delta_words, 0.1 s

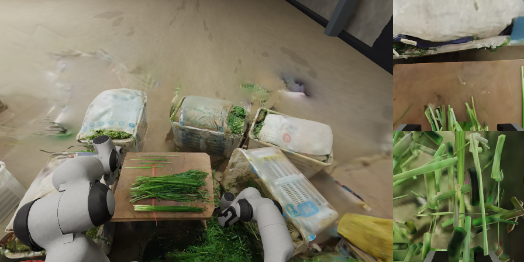R 240 1476 579, -2 100 5, 94 1 34, 19. L -427 940 581, 0 100 -1, 1 1 100, 60. Camera 1495, 2 71 70, 100 -2 0

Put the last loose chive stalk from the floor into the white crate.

R left 5 up 3 away 13 tipaway 0 open 1 L right 0 tipaway 0 open 1
